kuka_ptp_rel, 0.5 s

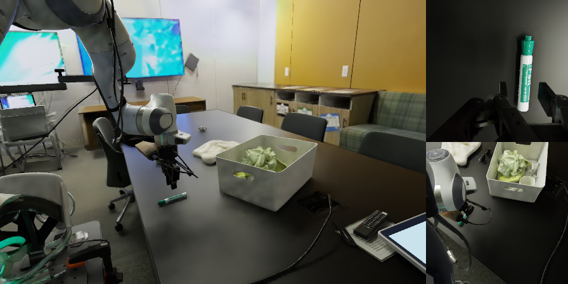R joints 38 36 4 -114 -6 151 36, 452 399 83, -1 0 -100, -15 99 0, 42. Camera 269 -441 505, 38 88 -29, 91 -41 -5

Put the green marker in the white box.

PTP_REL {A1 0.34, A2 0.39, A3 -0.20, A4 0.29, A5 -0.03, A6 -0.26, A7 0.48}
